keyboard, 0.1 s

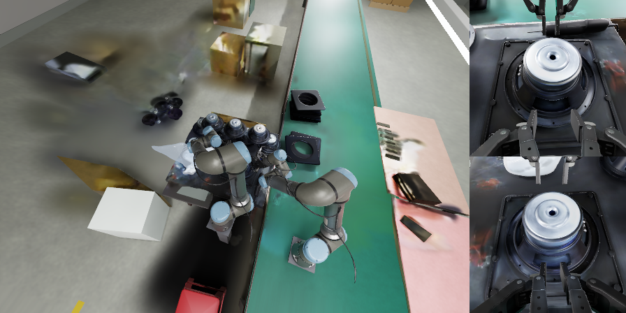R 145 1217 695, -52 83 20, 39 3 92, 23. L -24 1214 769, 53 81 -26, -40 -3 -91, 52. Camera 1304, 1 84 55, 100 -1 0

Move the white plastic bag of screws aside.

L> a15 r5 w12 e3 j1
